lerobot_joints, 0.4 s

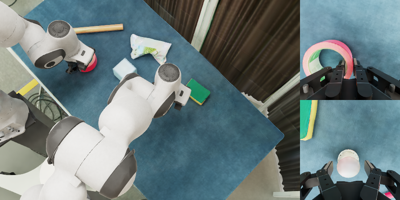R joints 10 24 6 -127 -5 150 36, 526 -94 46, -1 0 -100, -88 -48 1, 65. L joints 0 2 -1 -167 0 169 15, 340 245 42, 1 0 -100, -87 -48 -1, 15. Camera 247 -359 1364, 17 22 -96, 79 -61 0
{"right_j1.pos": 10.2, "right_j2.pos": 24.4, "right_j3.pos": 6.1, "right_j4.pos": -126.6, "right_j5.pos": -5.0, "right_j6.pos": 150.3, "right_j7.pos": 36.5, "right_grip.pos": 77, "left_j1.pos": -0.3, "left_j2.pos": 1.8, "left_j3.pos": -0.6, "left_j4.pos": -166.6, "left_j5.pos": 0.4, "left_j6.pos": 168.8, "left_j7.pos": 14.7, "left_grip.pos": 17}

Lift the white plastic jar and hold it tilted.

{"right_j1.pos": 10.3, "right_j2.pos": 24.4, "right_j3.pos": 6.0, "right_j4.pos": -126.8, "right_j5.pos": -5.1, "right_j6.pos": 150.9, "right_j7.pos": 36.6, "right_grip.pos": 7, "left_j1.pos": -0.2, "left_j2.pos": 2.4, "left_j3.pos": -0.8, "left_j4.pos": -166.5, "left_j5.pos": -0.5, "left_j6.pos": 169.4, "left_j7.pos": 15.4, "left_grip.pos": 44}
